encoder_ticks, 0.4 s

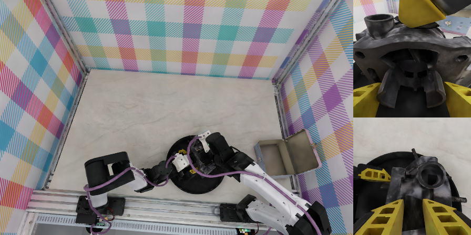R joints 41 62 42 -32 2 5, 231 -116 138, 48 37 -79, 58 -81 -2, 22. L joints -65 107 26 62 -9 -2, 201 -70 67, 53 -79 -32, -83 -55 -2, 75. Camera -90 -10 1000, 48 1 -88, 5 -100 1
2511,2756,2528,1680,2071,2104,22,1304,3269,2349,2757,1947,2030,75

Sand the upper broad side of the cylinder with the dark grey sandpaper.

2366,2750,2508,1694,1978,2031,17,1304,3269,2349,2757,1947,2030,70
